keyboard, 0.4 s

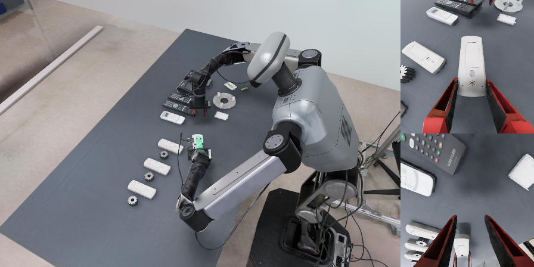R 1 1083 1036, 1 100 -9, 100 -1 8, 44. L -5 1113 819, -6 69 72, 100 0 9, 49. Camera 1167, 0 76 64, 100 0 0

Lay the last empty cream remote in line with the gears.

L> d12 f22 w43 q1 x43
